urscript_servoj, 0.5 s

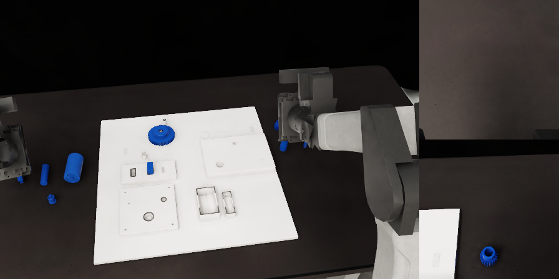R joints -3 111 67 9 0 0, 508 -276 54, 82 -4 -57, -5 -100 -1, 28. L joints 7 117 76 -4 0 0, 505 311 28, 71 9 -70, 13 -99 0, 26. Camera -121 10 706, 69 -12 -71, -16 -99 0
servoj([-0.0554, 1.9369, 1.1722, 0.1611, -0.0082, 0.0060]) # right
rq_move(158) # right
servoj([0.1180, 2.0402, 1.3310, -0.0615, -0.0024, -0.0070]) # left
rq_move(166) # left

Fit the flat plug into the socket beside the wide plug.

rq_move(157) # right
servoj([0.1171, 2.0296, 1.3421, -0.0838, -0.0034, -0.0077]) # left
rq_move(255) # left
